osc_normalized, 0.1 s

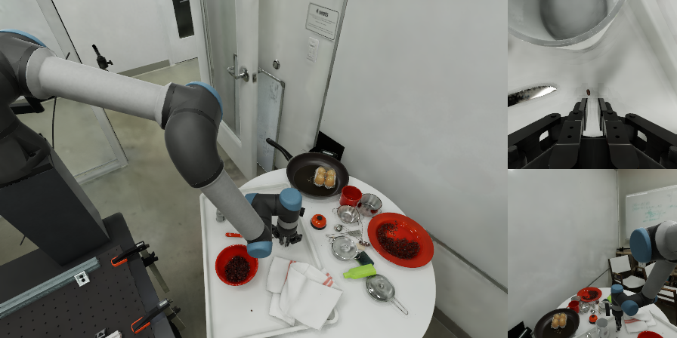R 602 -326 41, 0 -1 -100, 50 -87 0, 13. Camera 175 -684 1019, 42 56 -71, 80 -60 0

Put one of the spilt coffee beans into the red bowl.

[0.000, 0.002, 0.001, 0.000, 0.000, 0.000, 0.69]
